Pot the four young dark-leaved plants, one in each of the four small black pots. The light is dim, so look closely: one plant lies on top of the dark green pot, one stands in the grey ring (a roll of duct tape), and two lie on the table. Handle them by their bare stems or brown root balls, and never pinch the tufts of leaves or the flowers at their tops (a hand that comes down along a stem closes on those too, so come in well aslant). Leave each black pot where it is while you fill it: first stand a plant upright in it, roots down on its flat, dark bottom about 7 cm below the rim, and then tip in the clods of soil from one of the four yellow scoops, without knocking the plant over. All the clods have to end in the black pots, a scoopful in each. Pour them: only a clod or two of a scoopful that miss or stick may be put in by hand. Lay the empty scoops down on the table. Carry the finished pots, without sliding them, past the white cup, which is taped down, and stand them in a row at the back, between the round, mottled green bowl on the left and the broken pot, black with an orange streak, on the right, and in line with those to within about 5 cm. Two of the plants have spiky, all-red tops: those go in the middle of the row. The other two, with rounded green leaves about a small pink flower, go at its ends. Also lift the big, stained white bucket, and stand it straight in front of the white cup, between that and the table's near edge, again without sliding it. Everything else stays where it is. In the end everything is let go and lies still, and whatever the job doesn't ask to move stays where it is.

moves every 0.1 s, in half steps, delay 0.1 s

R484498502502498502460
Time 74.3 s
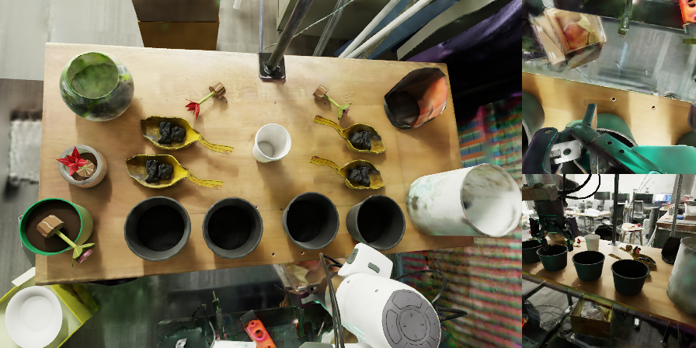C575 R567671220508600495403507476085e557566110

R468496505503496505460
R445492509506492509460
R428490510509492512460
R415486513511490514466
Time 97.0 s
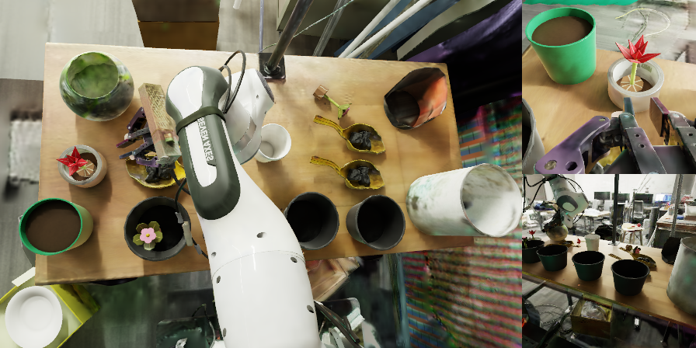C575 R458681290421555473469501595019e528593201

R476514514
R480512513
R484510512
R489506513
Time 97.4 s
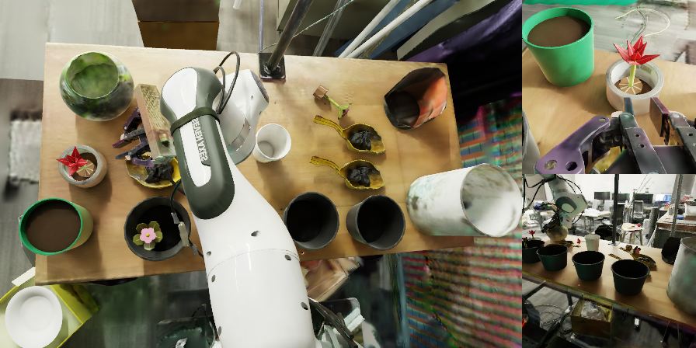C575 R456682290421555473469501595019e527593201

R491504512
R491504512
R492504512
R494506510
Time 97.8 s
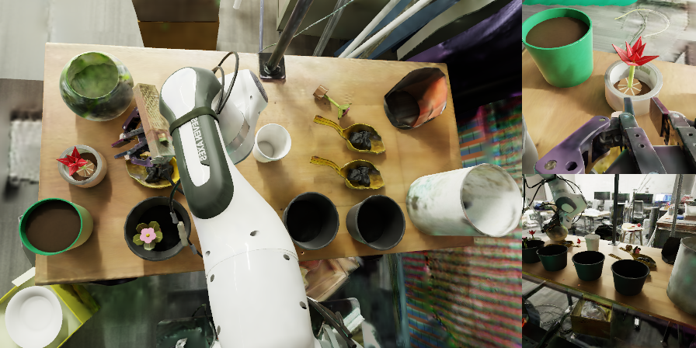C575 R455682291421555474469501595019e527594201

R495506507
R499504504
hold
R504496501
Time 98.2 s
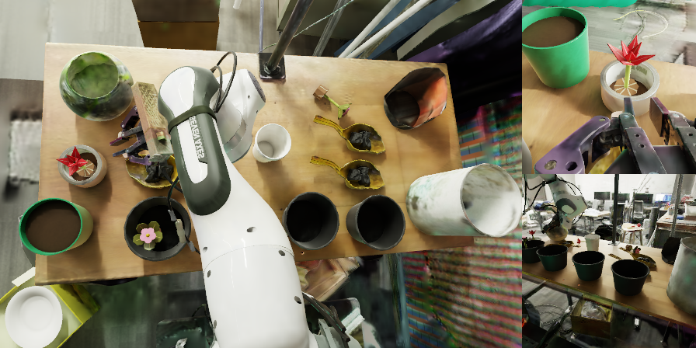C575 R454683292420554474469501595019e526595202

R504494499
R503494497
R503496495
R503498495
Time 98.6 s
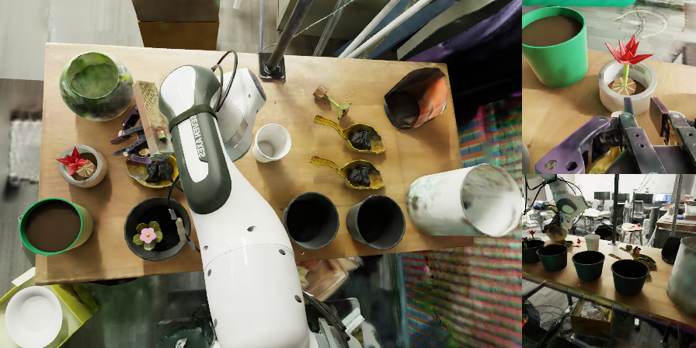C575 R454683293420554474469500595019e527596203

R501498494
R501498494
R501498496
R501498496
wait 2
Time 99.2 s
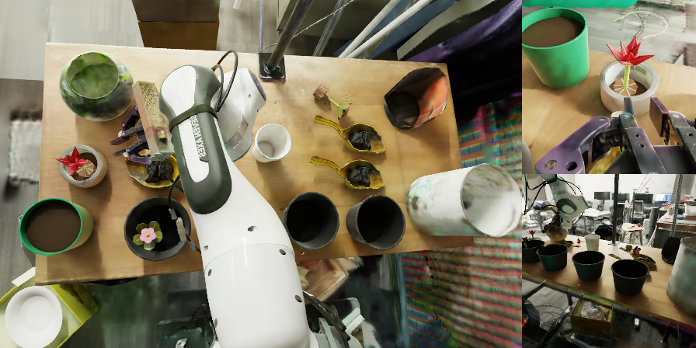C575 R454683292420554474469501595019e527596203

hold
R492506494500502500509
R481514490500502500509
R463526484500502500506
R446538478
R433550476
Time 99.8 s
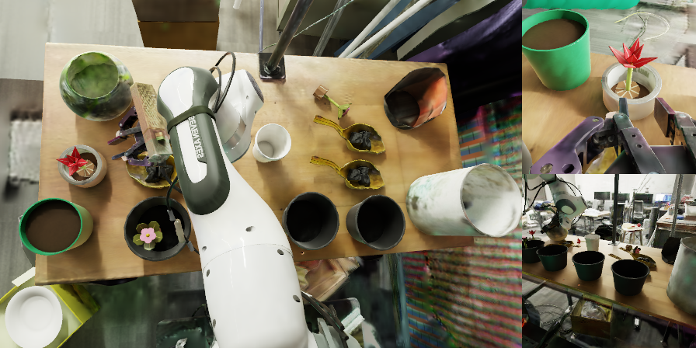C575 R452684291420553473469501595028e526596202

R429560477
R448548487
R455546490
R460540495
